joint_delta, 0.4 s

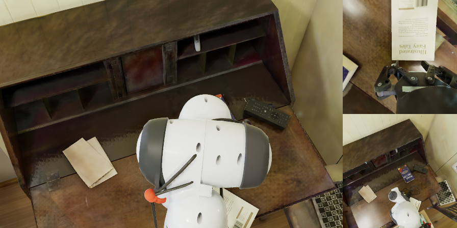R joints -27 8 1 -161 -48 164 -16, 307 -135 -17, -10 -17 -98, -63 78 -7, 80. Camera -158 84 1198, 53 -17 -83, -32 -95 -1

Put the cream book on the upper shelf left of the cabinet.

R472472499482544490464499
